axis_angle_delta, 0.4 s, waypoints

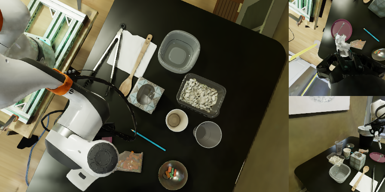R 402 -208 261, -15 -23 -96, 84 48 -25, 40. Camera 497 -5 1216, -4 7 -100, 89 46 0

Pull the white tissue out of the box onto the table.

position: -3.3 -13.4 -5.9; rotation: -0.25 0.23 0.94 30.2; gripper: 0.1
